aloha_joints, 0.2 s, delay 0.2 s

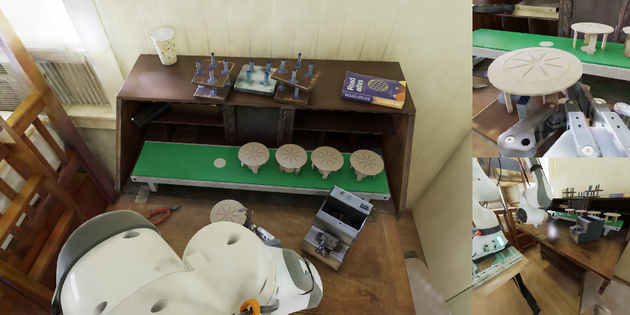R joints -79 8 24 -160 115 112 12, 408 -223 121, 96 11 -25, 11 -99 -1, 14. Camera -18 -202 947, 64 -1 -77, -6 -100 -4
[-1.371, 0.132, 0.422, -2.795, 2.014, 1.950, 0.203, 0.15]

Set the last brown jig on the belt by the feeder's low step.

[-1.493, 0.191, 0.294, -2.796, 1.877, 1.869, 0.169, 0.00]
